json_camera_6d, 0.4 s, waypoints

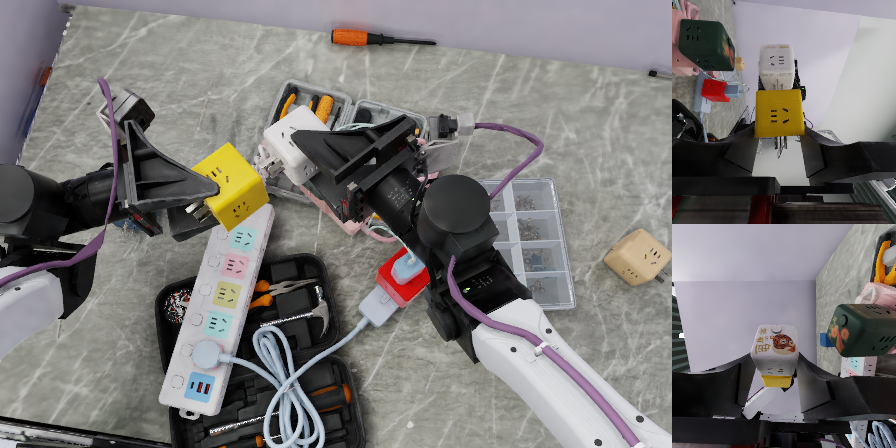R -28 -80 581, -63 -70 32, 5 38 92, 58. L -130 -29 563, 96 -27 1, -9 -36 -93, 60. Camera 787, 0 -30 -95
{"right": {"position": [-0.028, -0.080, 0.581], "rotation": [0.772, -0.601, 0.209, 0.048, 0.382, 0.923], "gripper": 0.058}, "left": {"position": [-0.130, -0.029, 0.563], "rotation": [-0.252, -0.892, 0.375, -0.088, -0.365, -0.927], "gripper": 0.060}}

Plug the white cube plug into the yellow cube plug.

{"right": {"position": [-0.029, -0.079, 0.579], "rotation": [0.769, -0.607, 0.199, 0.055, 0.373, 0.926], "gripper": 0.044}, "left": {"position": [-0.130, -0.029, 0.563], "rotation": [-0.253, -0.892, 0.375, -0.089, -0.364, -0.927], "gripper": 0.044}}
